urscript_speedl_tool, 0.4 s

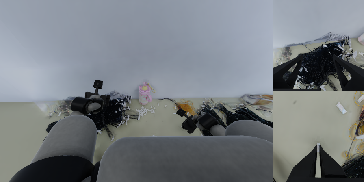R 330 652 281, -16 97 18, 77 1 64, 6. L -232 477 397, -12 66 74, 98 21 -2, 89. Base. Camera 678, 0 72 69, 100 0 0

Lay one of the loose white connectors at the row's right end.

speedl(in_tool([-0.017, -0.035, 0.012, 0.05, 0.00, -0.12]), a=5) # right
rq_move(253) # right
speedl(in_tool([0.000, 0.000, 0.000, 0.00, 0.00, 0.00]), a=5) # left
rq_move(3) # left
set_base([0.000, 0.000, 0.000])
